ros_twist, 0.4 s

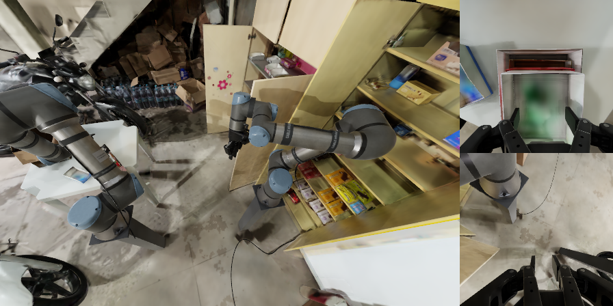R 167 -207 436, -29 7 -95, -52 83 22, 30. L 510 650 93, 0 -1 -100, 61 -80 0, 74. Camera -274 -24 1078, 57 -21 -79, -21 -97 11

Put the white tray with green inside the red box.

right_twist: {linear: {x: 0.000, y: 0.000, z: 0.000}, angular: {x: 0.00, y: 0.00, z: 0.00}}
right_gripper: {position: 0.030}
left_twist: {linear: {x: -0.003, y: 0.000, z: -0.024}, angular: {x: 0.00, y: -0.01, z: 0.00}}
left_gripper: {position: 0.088}
